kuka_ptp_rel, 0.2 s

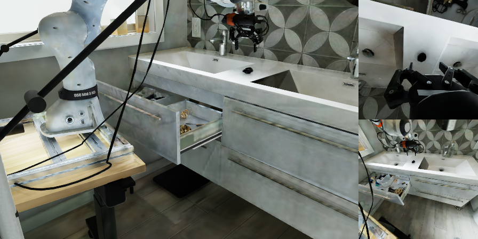R joints -45 35 47 -94 -23 128 -14, 717 -66 106, 19 8 -98, -35 94 1, 87. Camera -222 -1032 330, 48 79 -39, 85 -52 -1

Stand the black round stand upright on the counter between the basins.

END
